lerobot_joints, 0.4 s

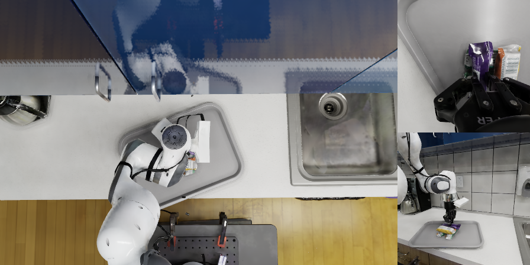R joints -116 -25 126 -139 40 148 -115, 474 45 47, 0 0 -100, -100 0 0, 20. Camera 360 -14 1414, 12 -1 -99, 0 -100 1
{"j1.pos": -115.6, "j2.pos": -24.8, "j3.pos": 125.7, "j4.pos": -139.5, "j5.pos": 39.7, "j6.pos": 148.0, "j7.pos": -115.5, "grip.pos": 23}

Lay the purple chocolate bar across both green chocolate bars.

{"j1.pos": -115.6, "j2.pos": -25.0, "j3.pos": 125.8, "j4.pos": -139.3, "j5.pos": 39.8, "j6.pos": 148.0, "j7.pos": -115.5, "grip.pos": 42}
